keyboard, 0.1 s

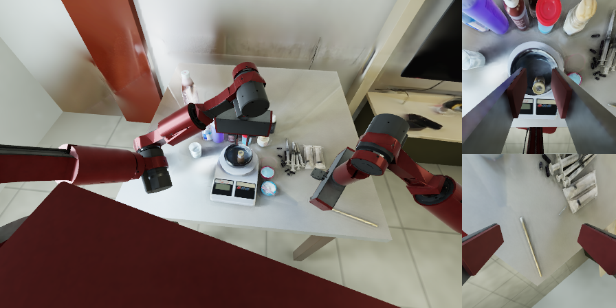R 285 604 311, 12 94 32, 57 -33 75, 92. L 40 575 463, 2 99 16, 99 -1 -10, 29. Base. Head 20 54. Camera 711, 0 81 58, 100 -1 0

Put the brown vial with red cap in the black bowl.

R> x1 L> f2 w1 x1
